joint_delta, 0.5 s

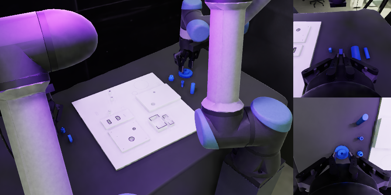R joints -214 -70 118 -138 -90 150, 493 -423 43, 0 0 -100, 8 100 0, 44. L joints -197 -54 89 -89 -95 172, 514 207 39, -60 9 -80, 14 99 0, 11. Camera -272 427 835, 59 -48 -65, -63 -77 0

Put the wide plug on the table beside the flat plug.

R500500500500500500501 L501507506488500500489
